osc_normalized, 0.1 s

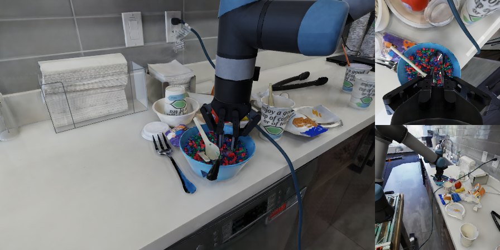R 509 349 73, 0 0 -100, -79 -61 0, 20. Camera 194 658 361, 73 -47 -50, -54 -84 0

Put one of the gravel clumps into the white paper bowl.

[-0.001, 0.000, -0.006, 0.000, 0.000, 0.000, 0.53]
